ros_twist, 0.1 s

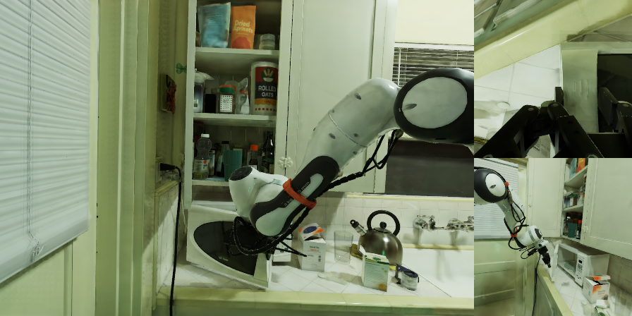R 593 110 148, 28 -41 -87, 81 59 -2, 42. Camera -80 524 511, 91 -41 -4, -41 -91 4

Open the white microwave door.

twist: {linear: {x: 0.005, y: 0.001, z: -0.005}, angular: {x: 0.00, y: -0.02, z: 0.02}}
gripper: {position: 0.082}
